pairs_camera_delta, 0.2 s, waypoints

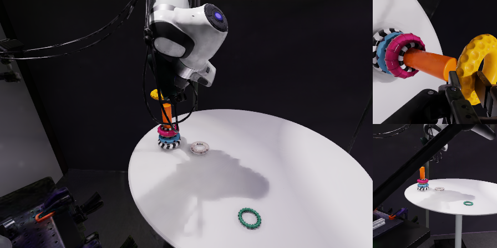R -68 -106 698, -39 35 85, -41 -90 18, 23. Camera 501, -1 -88 -48

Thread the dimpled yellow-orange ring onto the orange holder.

position x=+6 y=-10 z=+25 rotation rx=-0.3 ry=+0.1 rz=+0.1 grip=-23
